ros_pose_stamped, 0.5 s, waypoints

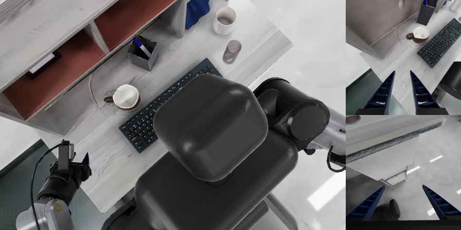R 6 -458 -54, 59 -30 -75, -46 -89 0, 100. L 299 256 178, 43 -47 -77, -70 -72 5, 38. Camera 48 69 1246, 14 -12 -98, -66 -75 0
right_pose: {position: {x: 0.0060, y: -0.4583, z: -0.0540}, orientation: {x: 0.908, y: -0.220, z: 0.346, w: 0.082}}
right_gripper: {position: 0.1005}
left_pose: {position: {x: 0.2992, y: 0.2558, z: 0.1778}, orientation: {x: 0.875, y: -0.345, z: 0.306, w: 0.151}}
left_gripper: {position: 0.0379}

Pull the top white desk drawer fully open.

right_pose: {position: {x: 0.0066, y: -0.4587, z: -0.0534}, orientation: {x: 0.908, y: -0.220, z: 0.348, w: 0.083}}
right_gripper: {position: 0.1010}
left_pose: {position: {x: 0.2841, y: 0.3201, z: 0.1988}, orientation: {x: 0.901, y: -0.285, z: 0.311, w: 0.099}}
left_gripper: {position: 0.0382}
